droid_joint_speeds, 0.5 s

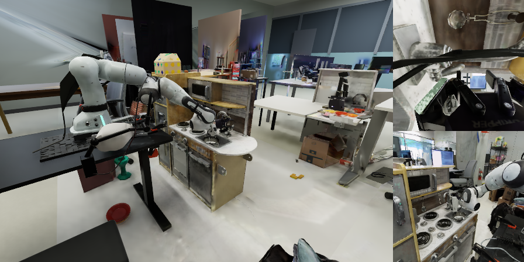R joints -24 100 22 -30 153 149 -92, 872 -245 116, 98 -18 -11, 11 0 99, 55. Camera -111 -1161 590, 53 76 -38, 82 -58 0

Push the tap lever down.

[-0.10, -0.15, 0.03, -0.32, 0.04, -0.13, -0.12, 0.38]
